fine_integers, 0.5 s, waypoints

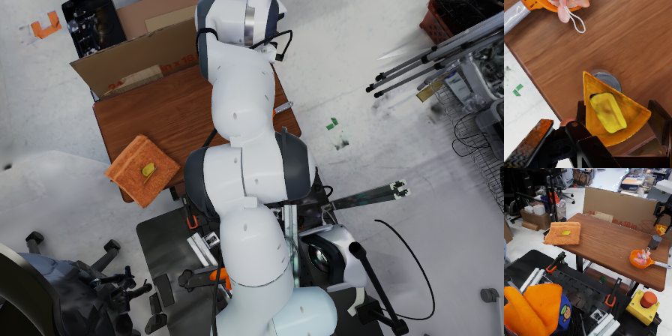R 663 -183 108, -14 9 -99, 50 86 0, 58. Camera 186 -17 1154, 16 -6 -99, -33 -94 0
66342,-18306,10790,-7783,-28787,-702,5798

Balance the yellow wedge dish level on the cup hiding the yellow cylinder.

66160,-18221,10153,-7812,-28776,-665,1781
